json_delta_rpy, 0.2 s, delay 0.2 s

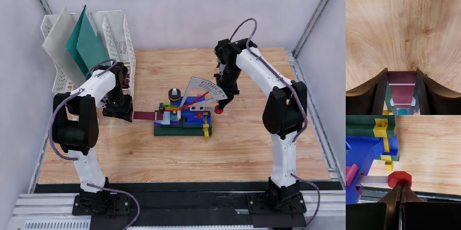R 338 -132 131, -5 14 -99, -3 -99 -14, 0. L 333 231 72, 0 7 -100, 100 -1 0, 35. Camera -200 51 920, 53 0 -85, -1 -100 -1

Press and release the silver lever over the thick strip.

{"left": {"position": {"x": -0.5, "y": -4.2, "z": -3.5}, "rotation": {"roll": -0.3, "pitch": 0.1, "yaw": 0.0}, "grip": 0.00}}
